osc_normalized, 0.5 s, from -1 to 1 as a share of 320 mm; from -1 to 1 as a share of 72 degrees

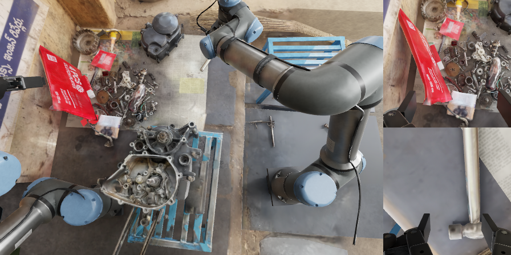R 687 -184 220, 6 -5 -100, 69 72 1, 60. L 372 451 587, 48 -2 -88, -3 -100 1, 88. Camera 85 -2 1119, 22 1 -98, -8 -100 -2

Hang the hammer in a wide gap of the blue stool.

[0.043, 0.054, -0.024, 0.013, 0.024, 0.048, -0.37, 0.000, 0.000, 0.000, 0.000, 0.000, 0.000, -1.00]
